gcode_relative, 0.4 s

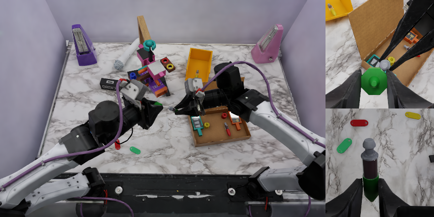R 218 1 248, -6 95 -30, 98 12 18, 13. L 195 70 314, 71 -69 -12, -66 -72 21, 21. Camera -175 60 936, 50 -1 -87, 0 -100 1

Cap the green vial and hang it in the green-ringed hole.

T1 G91 G1 X0.8 Y0.3 Z0.0 A0.1 B-0.3 C0.0 S0.0
T2 G91 G1 X2.2 Y-3.4 Z-5.5 A-0.3 B0.2 C0.2 S9.8
